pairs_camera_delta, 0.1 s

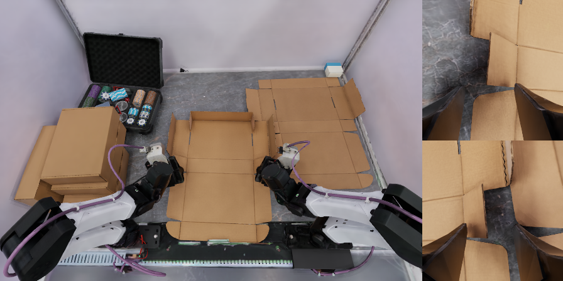R 204 109 879, -2 -46 89, 96 23 14, 55. L -138 111 889, 14 -43 89, 95 -21 -25, 56. Camera 852, -3 -49 -87

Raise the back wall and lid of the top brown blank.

R: position x=-5 y=-3 z=+0 rotation rx=+0.3 ry=-1.4 rz=-0.4 grip=+1 | L: position x=+3 y=-5 z=+1 rotation rx=+0.4 ry=+0.7 rz=+0.2
